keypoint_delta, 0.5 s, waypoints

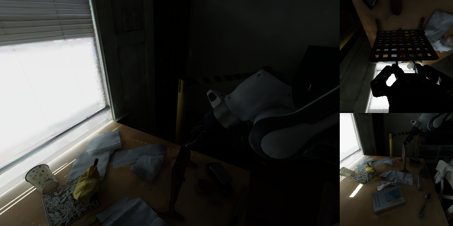R 71 406 442, -55 81 21, -35 0 -94, 47. Camera 668, 1 54 84, 100 -2 0

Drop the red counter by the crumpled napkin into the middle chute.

R513463496515500538485500461
